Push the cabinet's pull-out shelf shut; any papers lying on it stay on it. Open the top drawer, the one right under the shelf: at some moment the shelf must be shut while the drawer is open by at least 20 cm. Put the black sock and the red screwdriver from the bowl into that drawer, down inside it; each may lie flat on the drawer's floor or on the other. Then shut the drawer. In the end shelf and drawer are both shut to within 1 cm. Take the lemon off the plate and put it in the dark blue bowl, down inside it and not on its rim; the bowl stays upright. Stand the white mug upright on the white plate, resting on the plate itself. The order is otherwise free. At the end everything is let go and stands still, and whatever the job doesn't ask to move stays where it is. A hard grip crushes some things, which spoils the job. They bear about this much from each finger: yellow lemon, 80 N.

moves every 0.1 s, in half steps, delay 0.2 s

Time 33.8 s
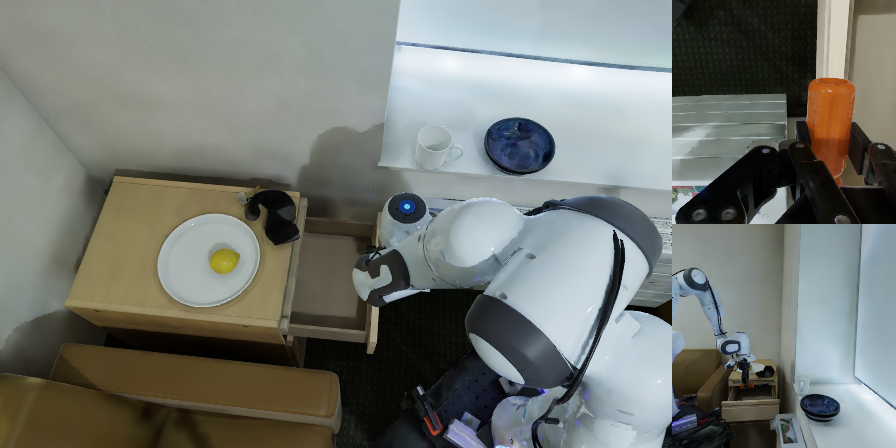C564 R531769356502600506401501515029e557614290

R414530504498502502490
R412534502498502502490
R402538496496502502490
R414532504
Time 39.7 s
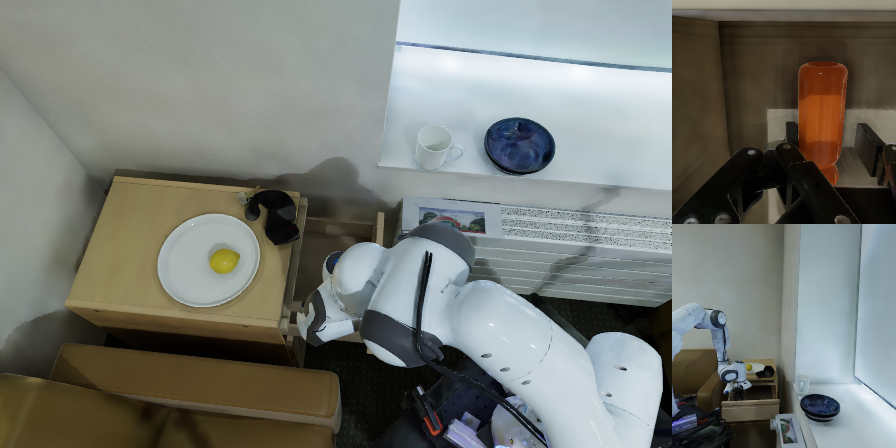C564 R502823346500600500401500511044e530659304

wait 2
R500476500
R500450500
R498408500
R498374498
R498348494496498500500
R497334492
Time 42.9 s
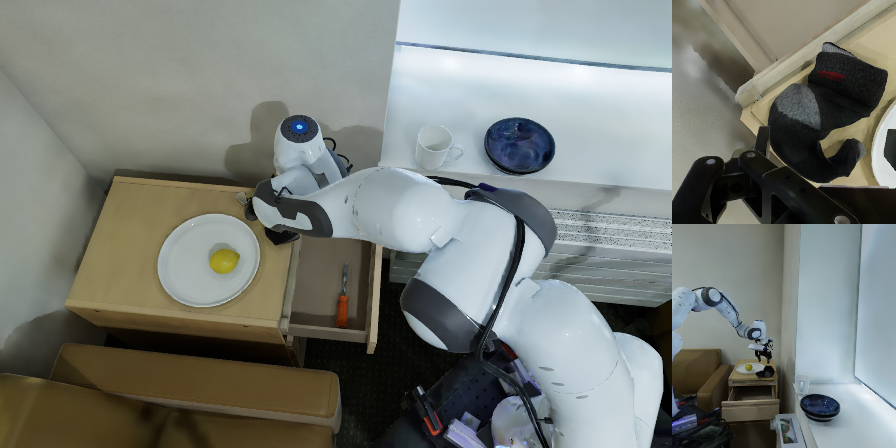C564 R468751394484598510434497425080e544634304

R464518559504488496500
R469516552504490496500
R475516546502490496500
R479516543502492496500
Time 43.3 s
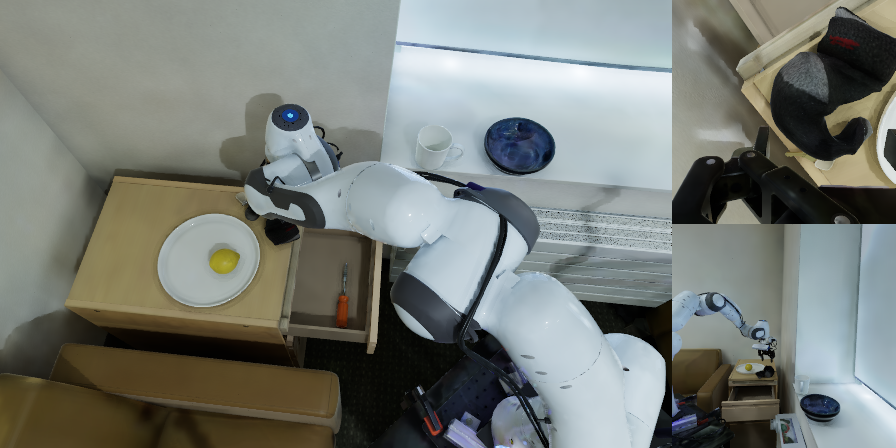C564 R463751400483598511438498422080e542640307

R483516541502492498500
R483516541502492498500
R484516537502492498500
R488516533502494496500
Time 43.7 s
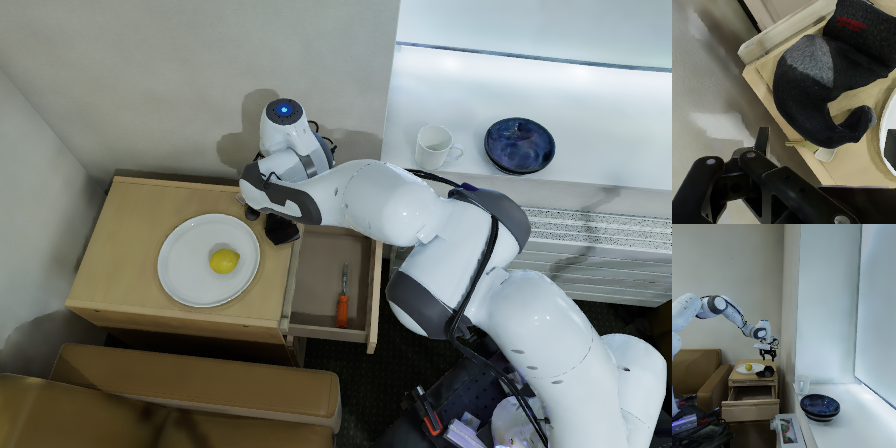C564 R460751403483598511440498420080e541644310

R494516528
R496518524
R499518522
R499516520
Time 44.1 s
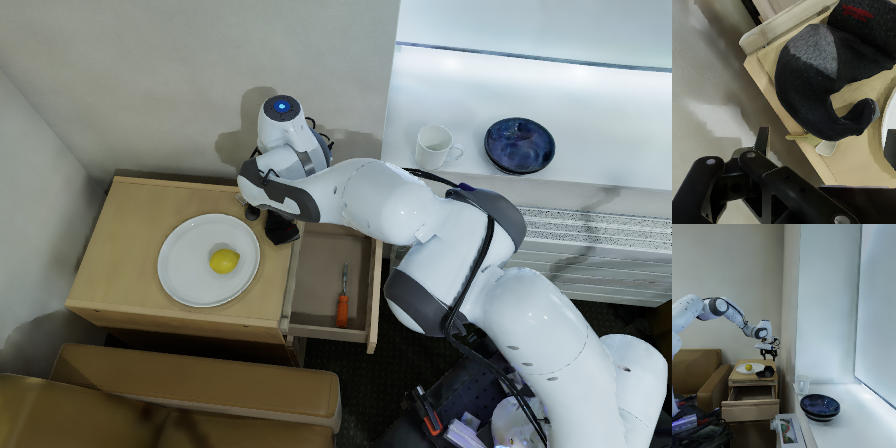C564 R459751404483598511441498419080e541646311

R501516520
R499512520
R495506516
R493498511
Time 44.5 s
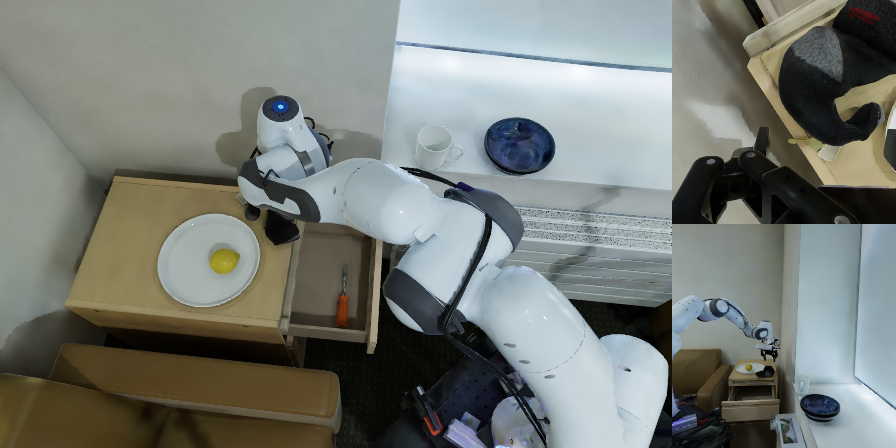C564 R460753406484598511442500418080e540647312

R492494503
R494494498
R498496496
R502498496
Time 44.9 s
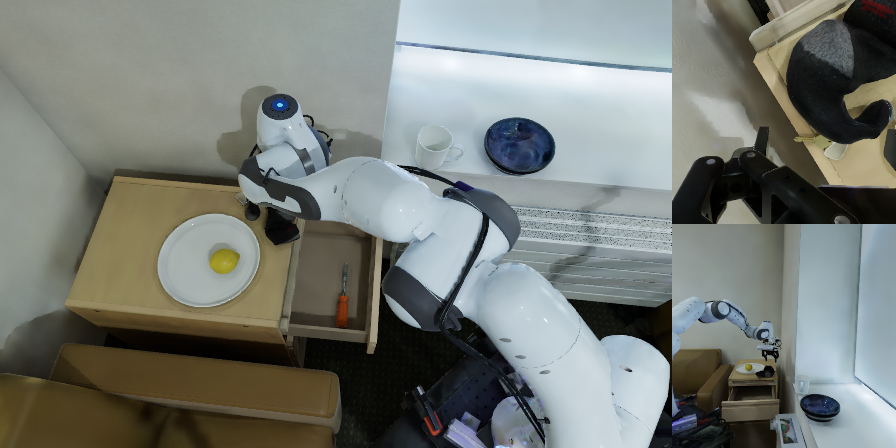C564 R459753407484598511443500418080e540649313

R504500496
R504500496
R504500496
R504500496
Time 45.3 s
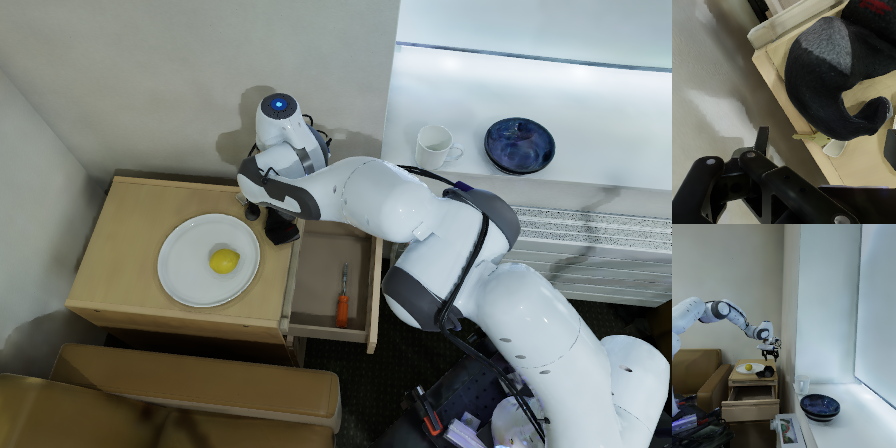C564 R458753407484598511442500418080e540649313

R504500496
R504500496
R504500496
R504500496
R504500498
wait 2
R502496500
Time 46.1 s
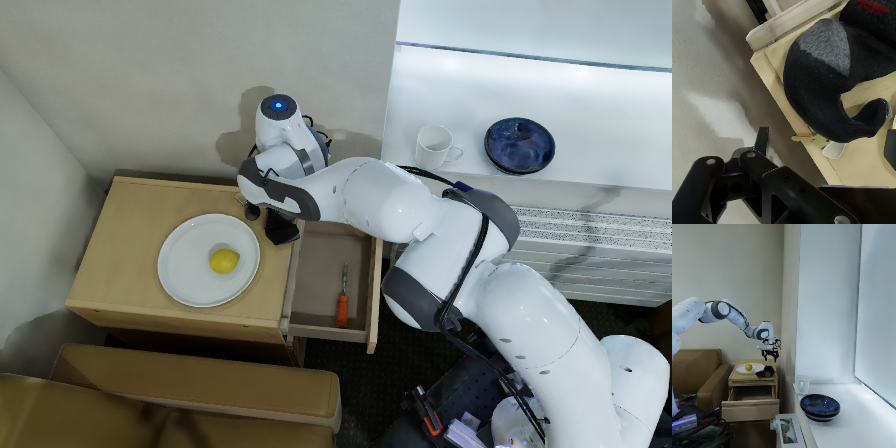C564 R459753407484598511442500419080e540649313

R502496500
R489508509502504502500
R473520516502508502500
R469550518502510502500
R467580522504508502500
R469584522504504502500
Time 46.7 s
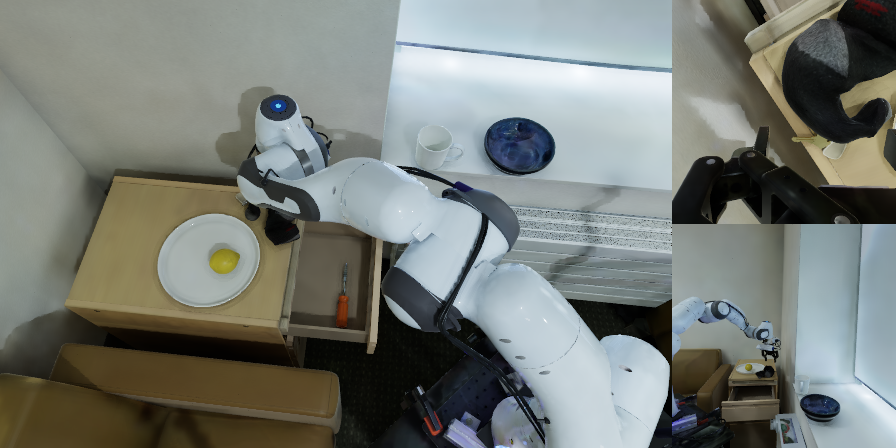C564 R458755406485598511439499421080e539652313

R474590524
R474590524504502504500
R476564524504500506500
R476560524502500506500
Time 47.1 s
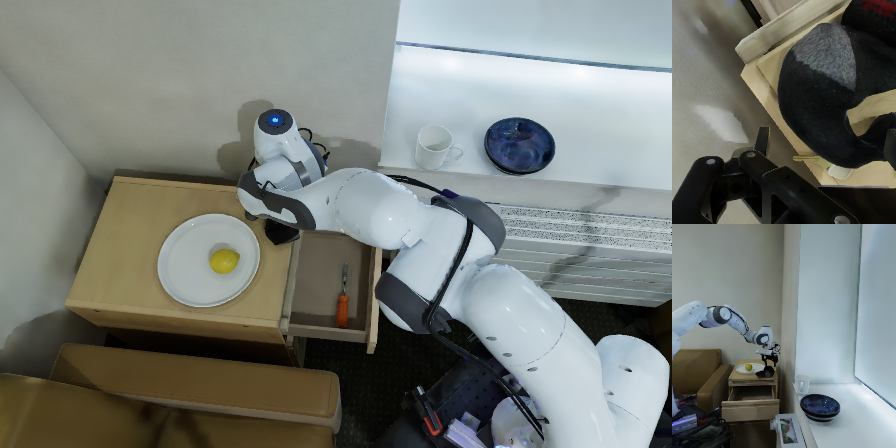C564 R457768406487598512438501421080e538659314

R477556522502500506500
R477542522503502508500
R479542519503502508500
R479542519501502508500
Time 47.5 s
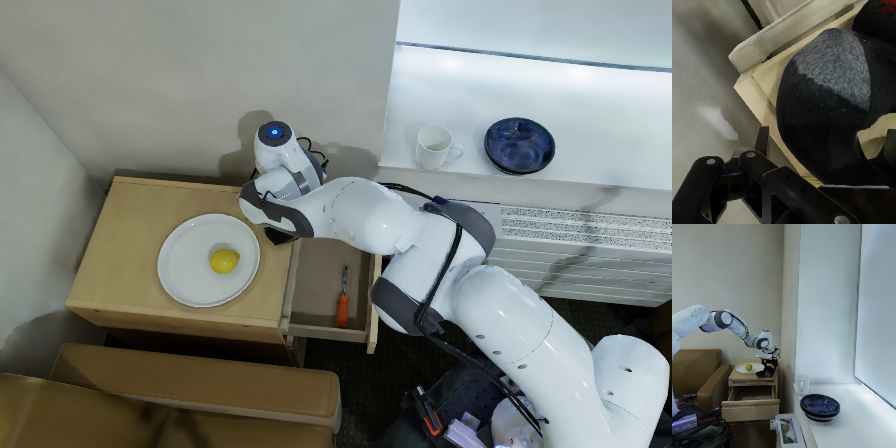C564 R457773407487598512438502421080e537664315

R479534517501502508500
R479526517501502508500
R479518517501502508500
R475512512501502508500
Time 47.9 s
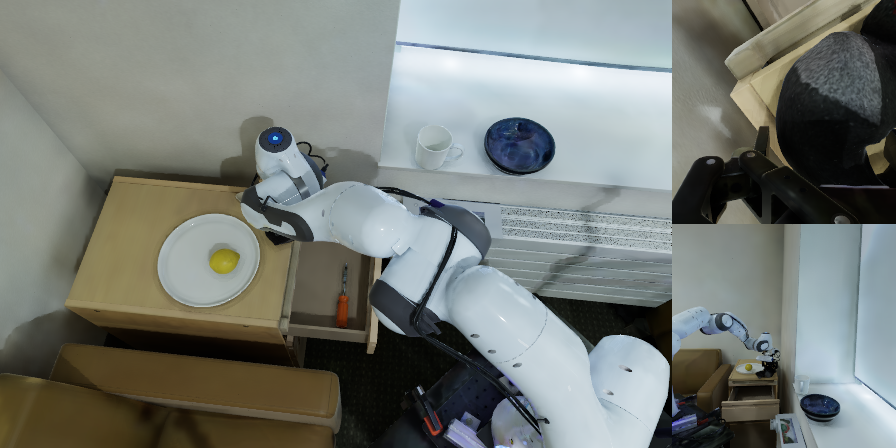C564 R457777407487598513438502421080e536667316

R472510504501500508500
R474512504499500508500
R472512500499500508486
R470512496499502508486
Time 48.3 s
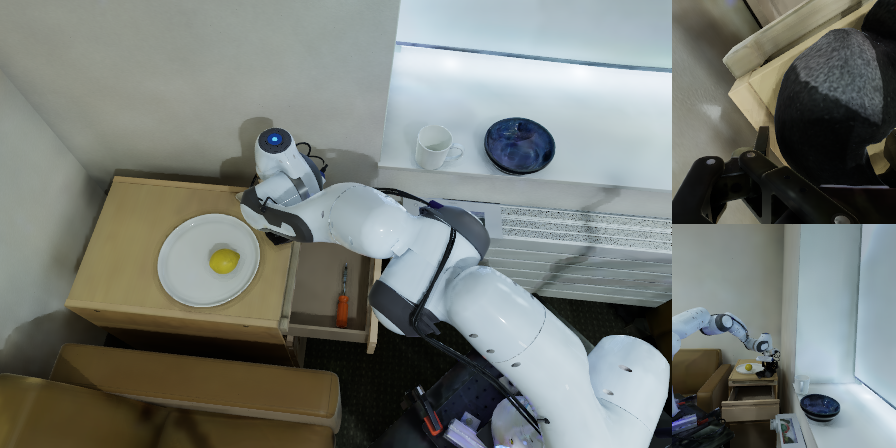C564 R456777407487598513438502421079e536667315

R470512496499502508488
R467512492499502508480
R467512492501500508483
R470512494501500508483
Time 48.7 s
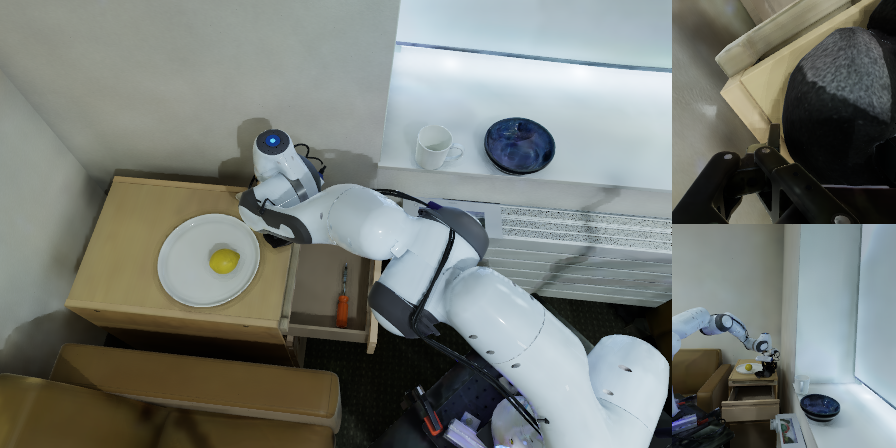C564 R455777406487598513438502421066e536667315

R474514498500502506460
R480514501498502506460
R482514503498502506460
R484514505498502506460
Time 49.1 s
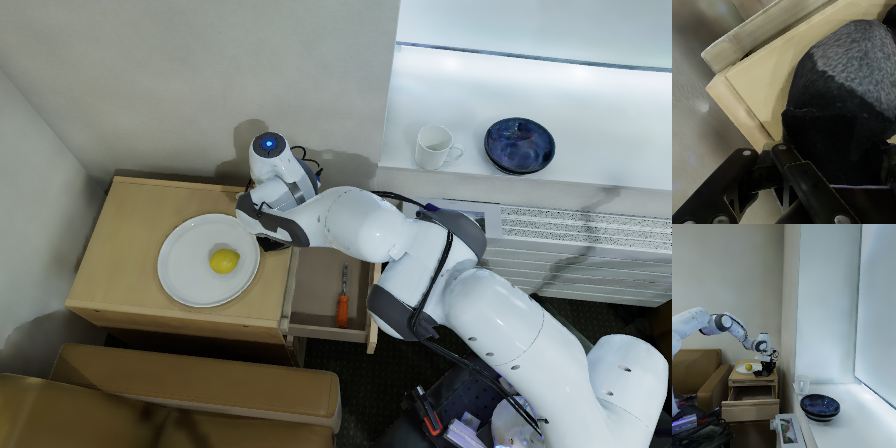C564 R453777404486598513438502421040e535668314

R484516503498502506468
R486516503498500506477
R486512505500500504485
R492510503500498502491
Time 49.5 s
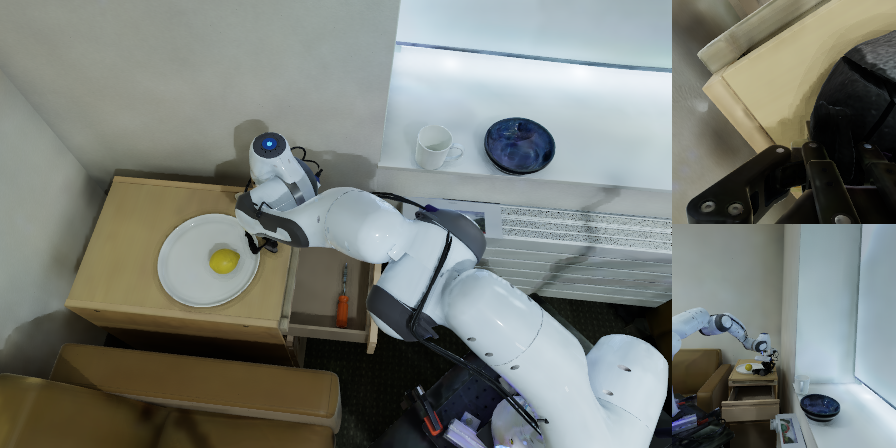C564 R452778405485598513437501422009e535668314

R496510502500498502491
R500508502500498500491
R504506502
R504506502
